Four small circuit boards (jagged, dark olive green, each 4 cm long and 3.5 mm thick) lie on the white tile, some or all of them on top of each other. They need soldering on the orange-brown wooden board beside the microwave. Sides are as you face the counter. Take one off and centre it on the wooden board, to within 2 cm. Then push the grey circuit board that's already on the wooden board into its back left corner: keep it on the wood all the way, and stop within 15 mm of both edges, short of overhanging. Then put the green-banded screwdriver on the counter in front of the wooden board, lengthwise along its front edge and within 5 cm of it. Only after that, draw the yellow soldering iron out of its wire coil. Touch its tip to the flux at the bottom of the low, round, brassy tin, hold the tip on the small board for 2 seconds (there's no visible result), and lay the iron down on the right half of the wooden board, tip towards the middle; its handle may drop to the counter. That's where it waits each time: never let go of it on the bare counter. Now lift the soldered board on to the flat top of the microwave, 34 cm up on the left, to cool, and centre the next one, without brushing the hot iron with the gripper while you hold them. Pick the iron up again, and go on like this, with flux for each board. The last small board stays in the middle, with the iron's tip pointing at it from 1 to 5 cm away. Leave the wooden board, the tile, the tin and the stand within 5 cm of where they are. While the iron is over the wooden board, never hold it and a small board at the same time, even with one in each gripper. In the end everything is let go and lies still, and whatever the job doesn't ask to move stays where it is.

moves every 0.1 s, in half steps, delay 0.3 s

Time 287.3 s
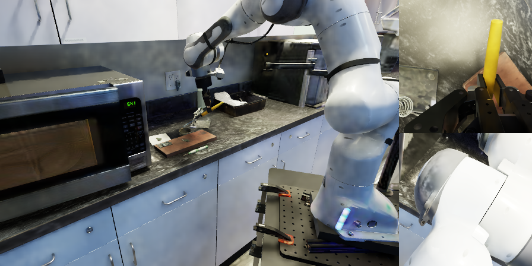C525 R510595518521598499500499400016e565487429

R487524525504498495490
R486522523504498495490
R490520521504498495490
R491520520505498497490
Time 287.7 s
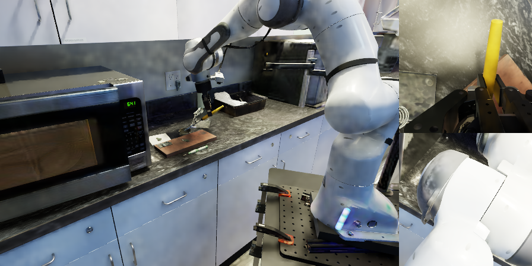C525 R511599518523597498498498400016e564489431

R494520520505498497490
R496520519505498497490
R495518518505498497490
R494518516505498497490
